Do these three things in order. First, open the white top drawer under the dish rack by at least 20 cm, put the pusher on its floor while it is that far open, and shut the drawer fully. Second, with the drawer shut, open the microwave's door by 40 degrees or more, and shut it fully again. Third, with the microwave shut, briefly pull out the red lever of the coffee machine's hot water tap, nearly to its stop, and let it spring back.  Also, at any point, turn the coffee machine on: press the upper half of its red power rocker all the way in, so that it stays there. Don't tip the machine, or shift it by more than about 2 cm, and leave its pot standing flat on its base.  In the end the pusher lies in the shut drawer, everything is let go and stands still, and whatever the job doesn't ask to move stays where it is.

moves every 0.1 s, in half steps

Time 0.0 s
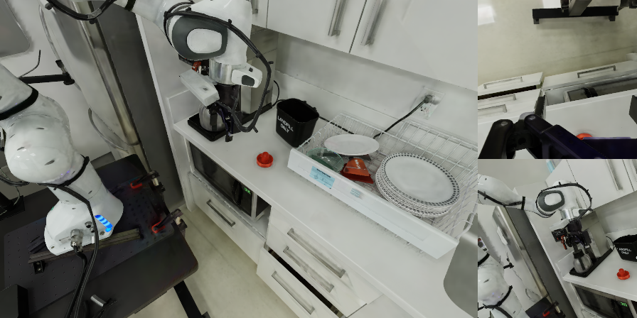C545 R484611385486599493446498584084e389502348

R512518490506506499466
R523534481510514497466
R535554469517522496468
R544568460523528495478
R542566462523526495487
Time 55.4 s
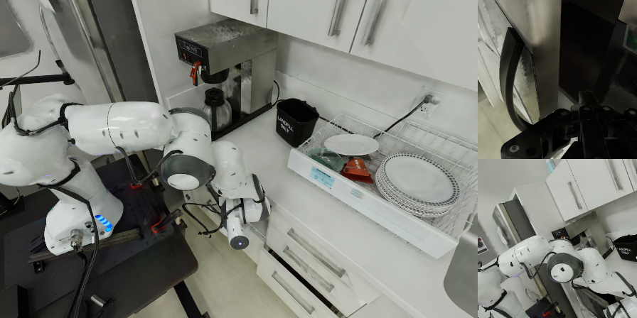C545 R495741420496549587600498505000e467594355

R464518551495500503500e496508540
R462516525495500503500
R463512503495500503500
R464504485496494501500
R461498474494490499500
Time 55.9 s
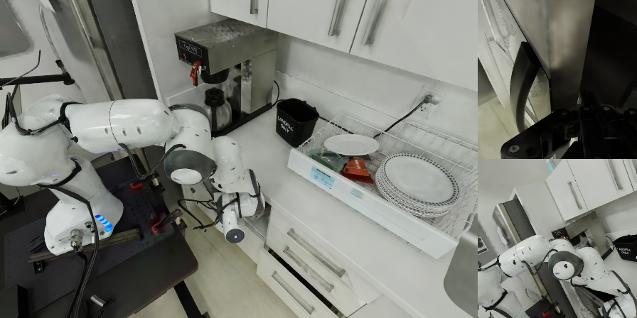C545 R488743423493551586600500508000e467594359

R450490467492478499500
R437482463490468499500
R427476461488462498500
R421472462488458498500
R416470468488458496500
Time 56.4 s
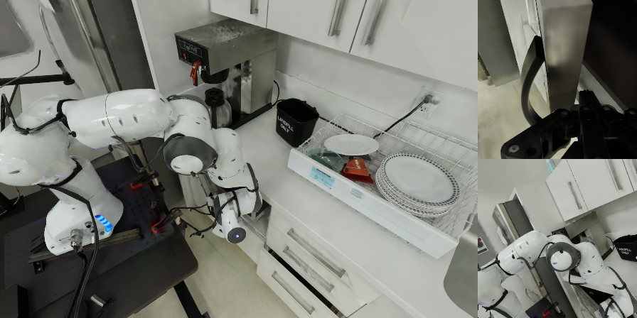C545 R476740415477557579596500528000e467587361

R414470469486458496500
R413470471487458494500
R413470471487456494500
R415470474487456494500
R415470474485458494500
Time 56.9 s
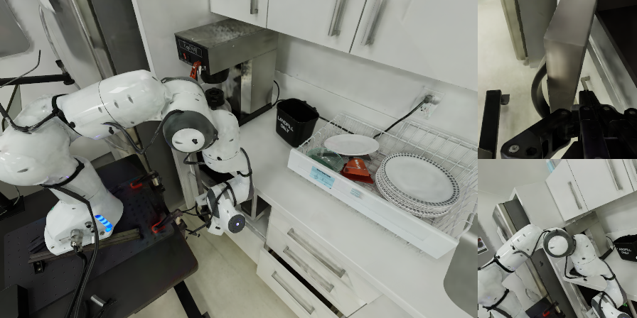C545 R462736410461563568587499550000e466579368

R414468479487458492500
R411466483487458492500
R415466488489460490500
R423470491491464491500
R436472493493468493500
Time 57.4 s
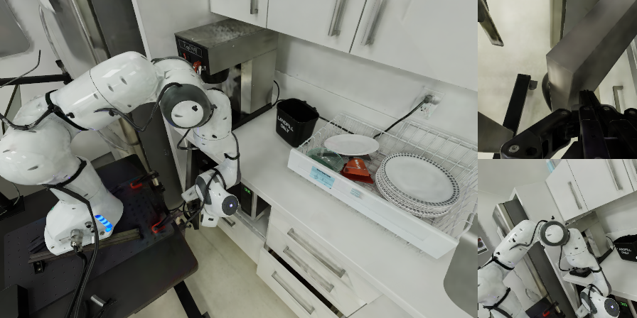C545 R445731407449570550570500572000e462569378

R458480496495478495500
R470484498497484495500
R476488499497486495500
R478490501499488496500
R477490503498488498500
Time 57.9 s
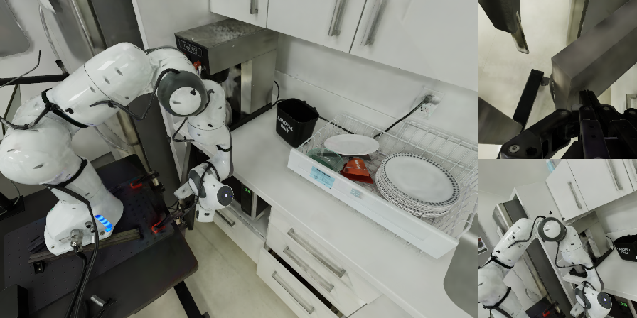C545 R439728406446573542562500579000e460565383

R479492505498490498500
R481492507498490498500
R483492508498490498500
R483492508498490498500
R489494508498494498500
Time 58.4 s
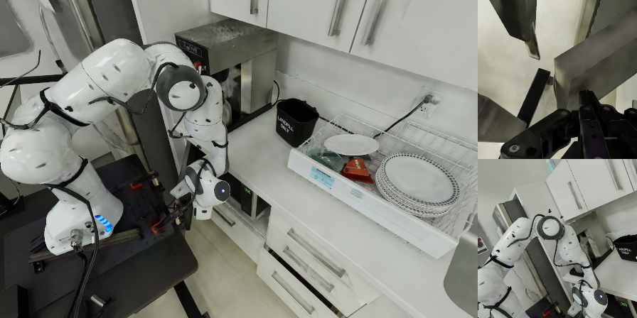C545 R435727405444574538557501582000e458563385

R495496509
R501498510
R503500508
R505502509
R503502508
R503502508
R503502507
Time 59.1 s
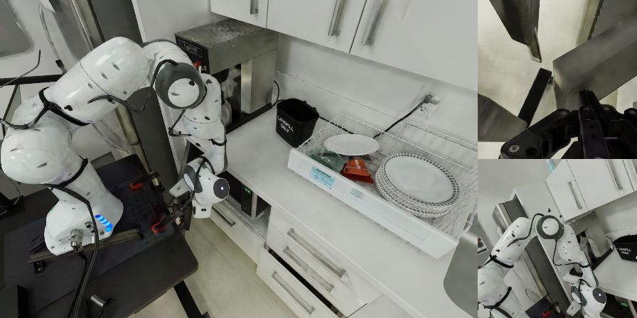C545 R434726406444574537556501583000e457562386

R503502505
R503504505
R504504503
R504504503
R504504503
R502504502
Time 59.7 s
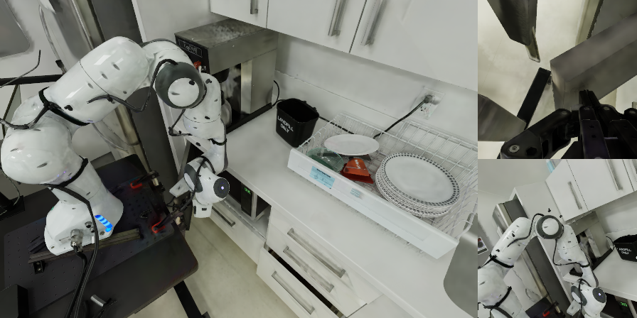C545 R435726406444574537555500583000e457562386

hold
hold
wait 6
R505476507500502500500
R512448512498504498500
R521404523495508493500
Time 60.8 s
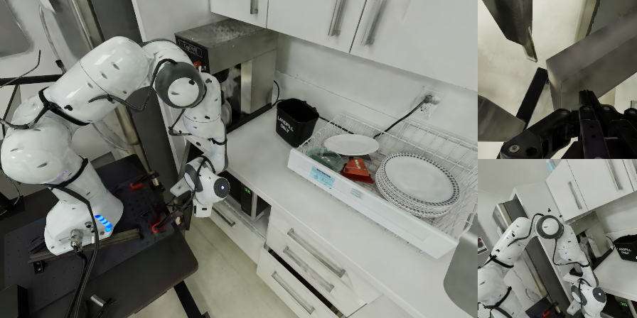C545 R435726407445575537556500583000e457562386

R528362532493512491500
R499364546493510491500
R472382557493510491500
R445410559491508493500
R427442554491504495500
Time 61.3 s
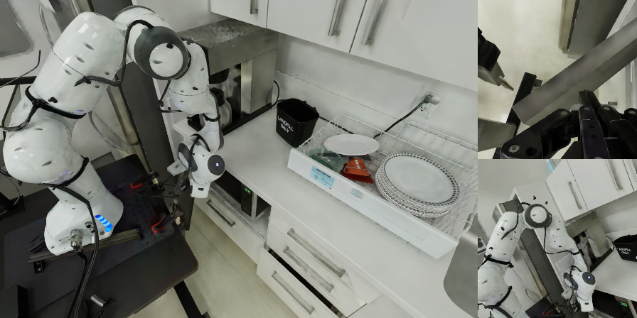C545 R436709420452578540563499578000e448545388

R424464552491504495500
R428476552493504495500
R446482535495502495500
R450484535495502495500
R452488540495502493500
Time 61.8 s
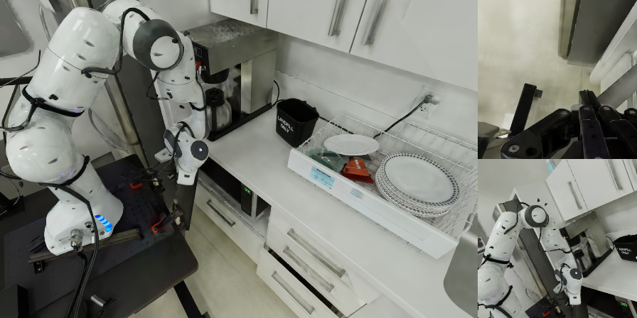C545 R423707431454580539565501576000e443542395

R444492549495502493500
R457494534497498493500
R473526522499498494500
R492558513
R505562505
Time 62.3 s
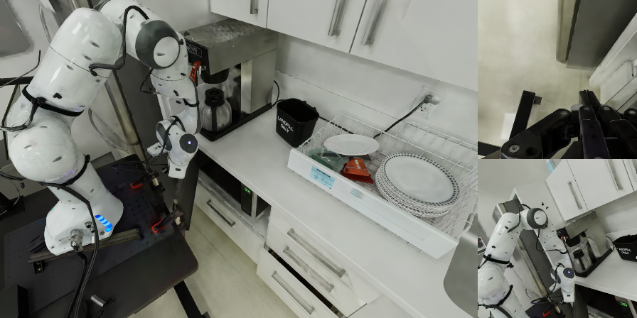C545 R415708438456581538566501575000e440544399

R529560498
R550550493501498494500
R572532492508502487500
R584516492515506482500
R594504491522510477500
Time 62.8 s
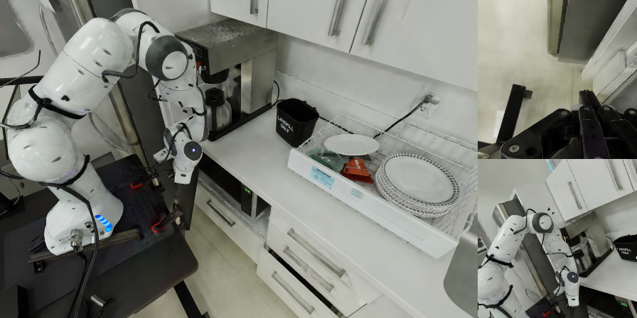C545 R423715439461582542568496573000e444551400

R605500489528514472500
R615498490531514466500
R619496489531510464500
R592496491524506471500
R585496496523502469500
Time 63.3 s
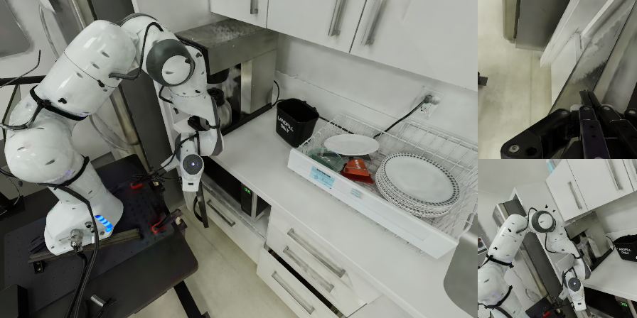C545 R439716437478580556571474565000e449551394

R581496500523500465500
R585500500524498459500
R591504497525496455500e511514492
R596510494523494455500e515522492
R598516492521494453500
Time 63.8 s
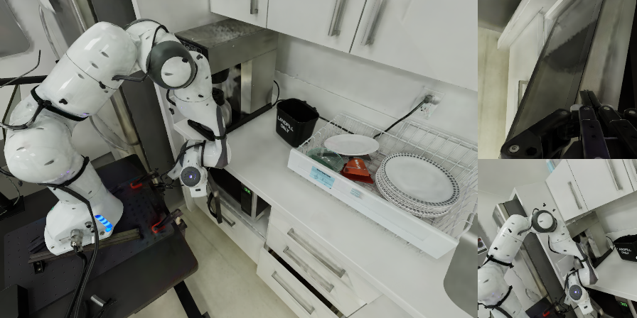C545 R456716438498573569561446559000e451554392

R595528498521494454500
R594538504522494457500
R572538502517494468500
R574544509516496472500
R571544512514496474500
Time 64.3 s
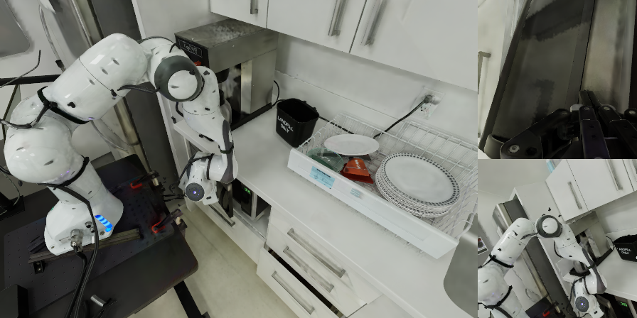C545 R470721440510563577546428553000e455562391

R572540517514498474500
R559534513511498479500
R551528513507500483500
R543524512504500484500
R541518512504500486500
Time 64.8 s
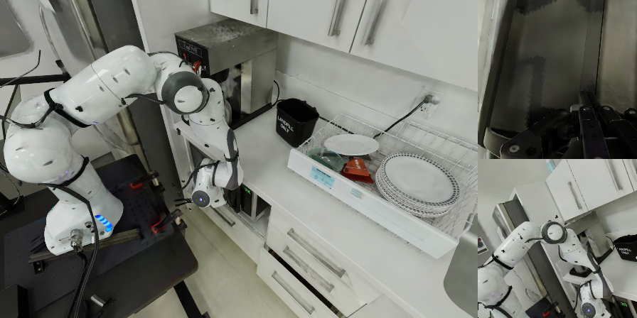C545 R479726443516558580538422549000e457571392

R535514511504498488500
R529512508503498490500
R525512506503500490500
R523512505503500490500
R523512505503500490500
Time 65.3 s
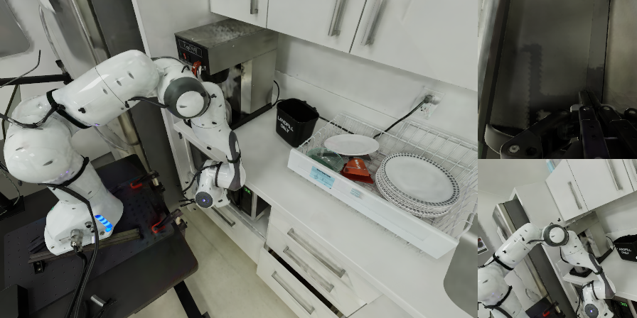C545 R483728445518556581535419548000e457574392

R521510505501498490500
R518506503501498492500
R514504500501500494500
R514500500
R514498500
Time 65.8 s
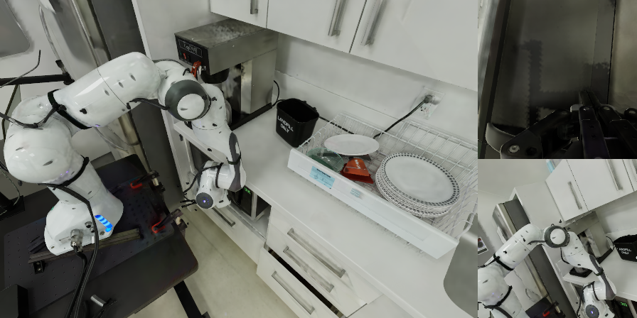C545 R483729446519556581533419548000e457576392

R514498500
R514498500
R514498500
R514498502
R514498502
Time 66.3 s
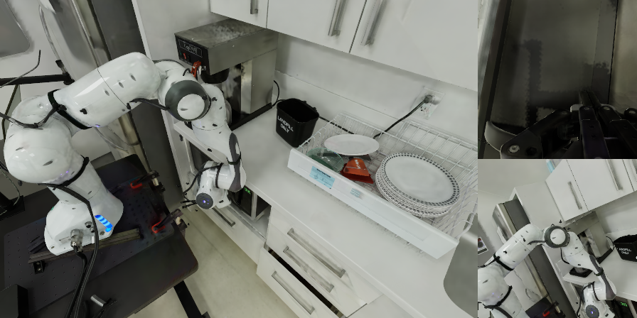C545 R484730446519556581532419548000e457576392

R514496502
R514496502
R512496502
R512496502
R499488480501498504500
R486478458501494508500
R469468435500492514500
R447460420497488522500
R424452408496486528500
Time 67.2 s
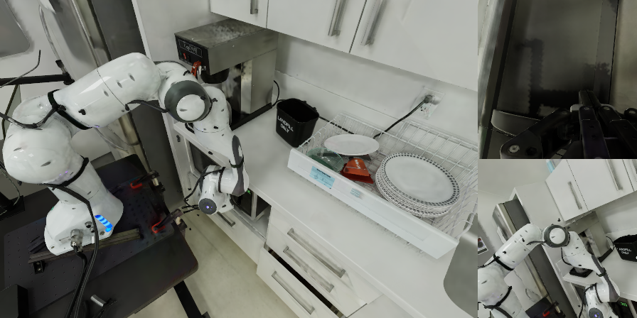C545 R485729438516556581532419549000e459574389

R423452428497488524500
R419420432500488530500
R413390431501488535500
R419352442504490539500
R434372456502494531500
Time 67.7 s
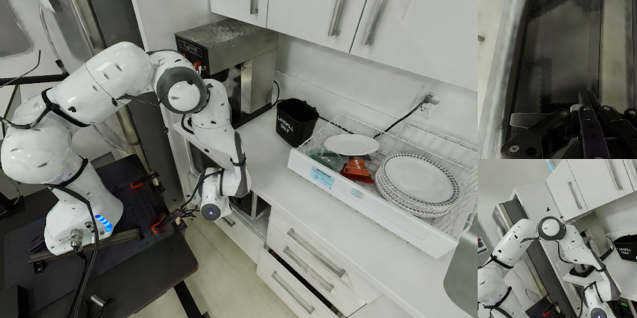C545 R479717428504556583540423550000e459564384

R440356469504498531500
R438344481505498533500
R433328486507496537500
R438362485506496531500
R437356491506498529500
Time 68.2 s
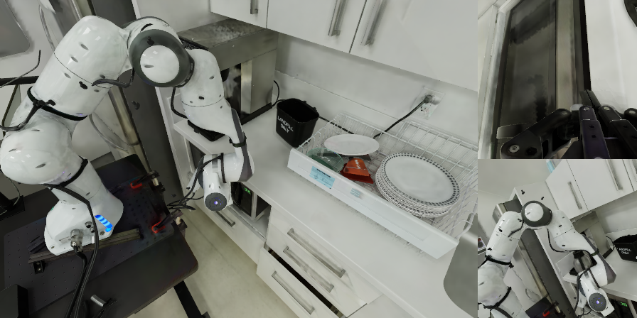C545 R478694428497552586550427546000e453544378

R432352496506498531500
R426338508507498535500
R431372502504498529500
R430366508504498529500
R423362517504498529500
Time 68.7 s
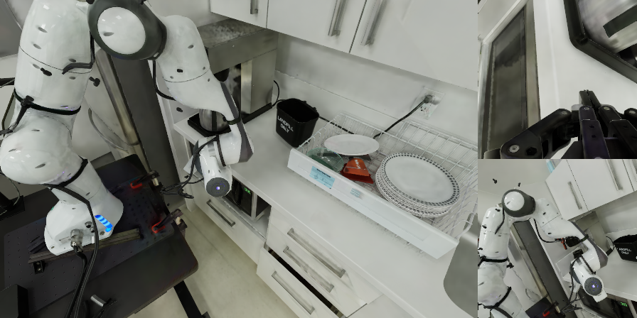C545 R477672431492546589559431541000e442529374

R417350530505498533500
R422384521502496527500
R418380524500496526500
R415376528500496528500
R414360536502496531500
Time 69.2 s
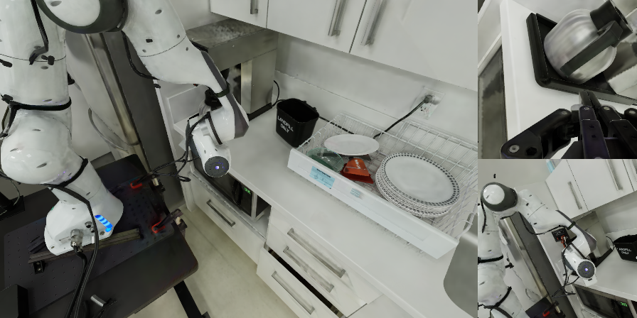C545 R473650440489539591568436536000e429517369

R413348540503496533500
R412344538503496533500
R412346536503496533500
R411350532502498531500
R413356532502498531500
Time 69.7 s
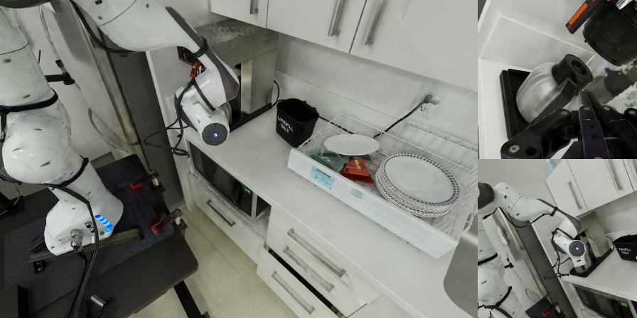C545 R468620452484529594577444530000e411507363

R419404513499496524500
R430450496495496518500
R440492481492496513500
R445514478490496513500
R449520478490496511500
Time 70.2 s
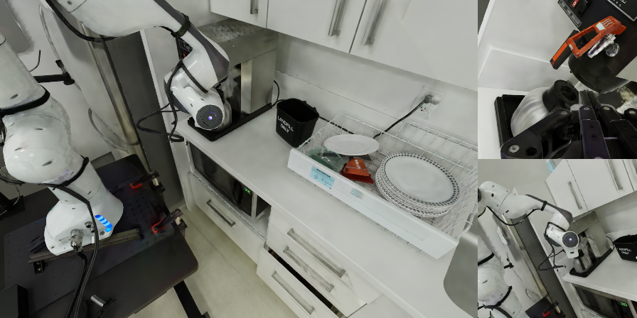C545 R465609455483526595581448529000e401504359

R453518479490494511500
R458514482493496507500
R471504488495496503500
R485500494
R494498499
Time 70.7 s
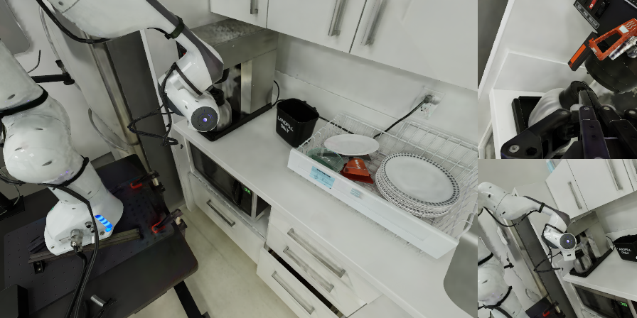C545 R459611452480529594582452532000e399503358

hold
R504502503
R504504503
R504504503
R504504503
R504504501
R506504501
R506504501
R506504501
R505500521
R502494541
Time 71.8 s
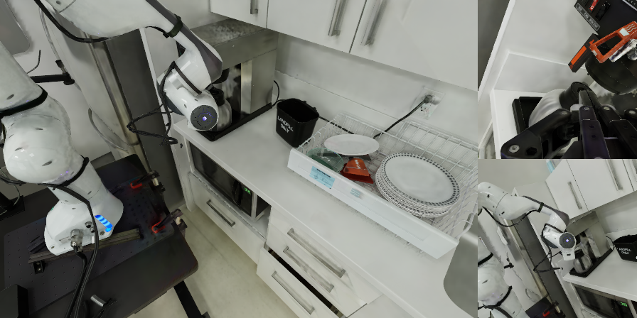C545 R458611452479529593581452533000e398503358

R503490561
R504486573
R508490560
R507488551
R508486544501506504500
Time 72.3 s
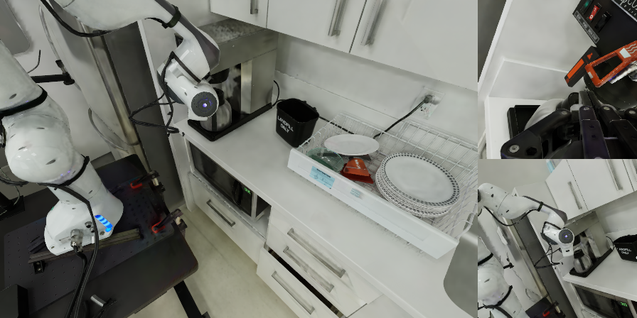C545 R457608462478530593580452535000e398503360

R509488536502506502500
R501482520
R495476507
R490466497
R485456492
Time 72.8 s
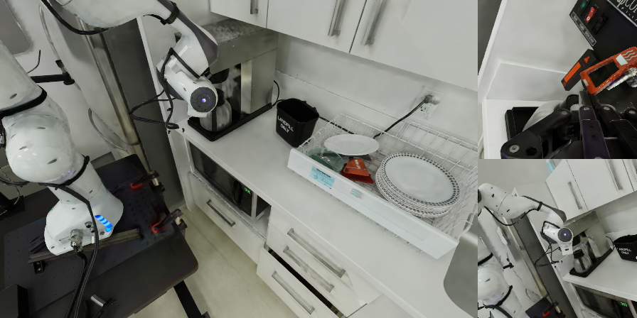C545 R457607464479531593581452534000e397503360

R483458491
R483460493
R484464498
R486468500
R488470500
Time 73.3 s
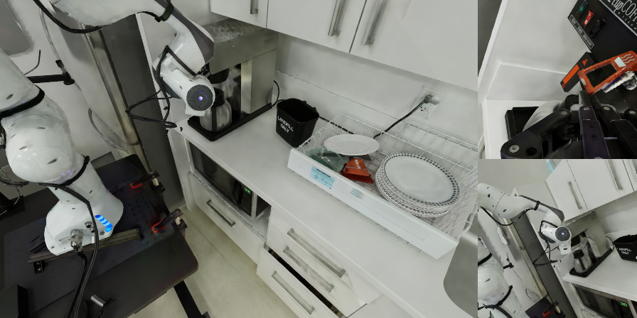C545 R456605463480531593581452533000e394503358

R488472502
R490478503
R491484505
R493492505
R495500505
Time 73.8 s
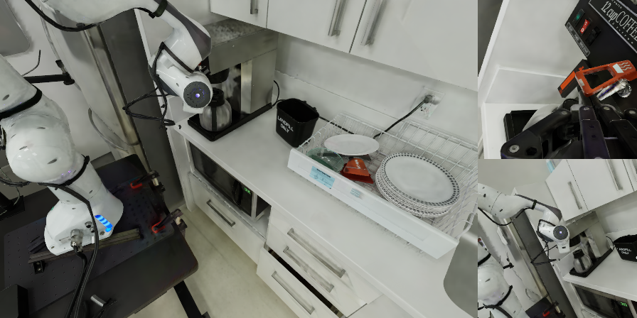C545 R455602463481531593581452532000e392503356

R495500505
R495500505
R495500505
R495500505
R495500505
R495500505
R495500505
R495500505
R495500505
R497514495
R496528485
